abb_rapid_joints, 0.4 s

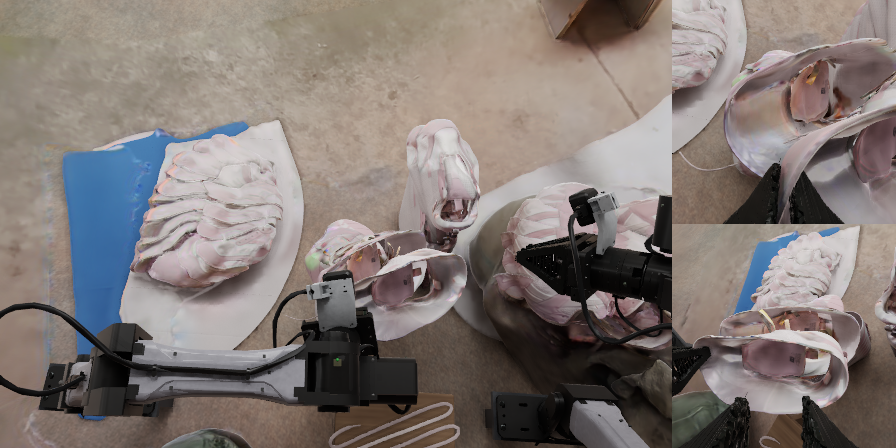R joints 0 59 71 -73 -47 -9, 204 -274 649, 33 73 -59, 49 -67 -56, 28. L joints -87 123 115 -78 -44 -98, 143 -20 526, 70 0 -72, 15 -98 15, 7. Camera -22 -20 1319, 36 2 -93, 6 -100 0
T_ROB_R: MoveAbsJ [0.2,58.8,71.0,-72.6,-46.9,-9.0], vmax, fine, tool0;
T_ROB_R: g_MoveTo 27.6;
T_ROB_L: MoveAbsJ [-87.2,123.5,114.7,-78.2,-44.2,-98.5], vmax, fine, tool0;
T_ROB_L: g_MoveTo 7.3;

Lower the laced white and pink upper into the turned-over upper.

T_ROB_R: g_MoveTo 28.0;
T_ROB_L: MoveAbsJ [-86.1,123.4,112.4,-76.4,-44.6,-97.7], vmax, fine, tool0;
T_ROB_L: g_MoveTo 0.0;
